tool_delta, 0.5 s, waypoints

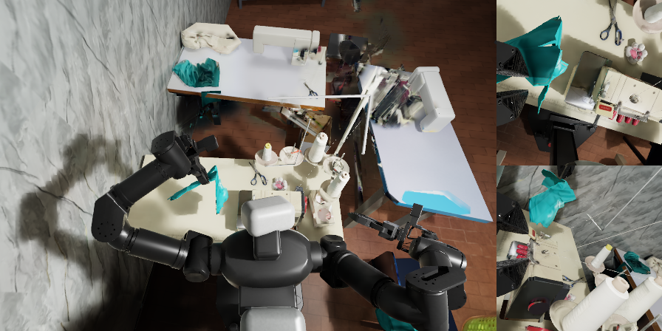R 402 992 304, -74 39 56, 60 76 26, 30. L -186 963 446, 30 95 -10, 26 -18 -95, 15. Camera 1408, -1 88 47, 100 1 0

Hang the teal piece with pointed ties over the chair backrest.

R499427590543499472501 L572579486503496492485
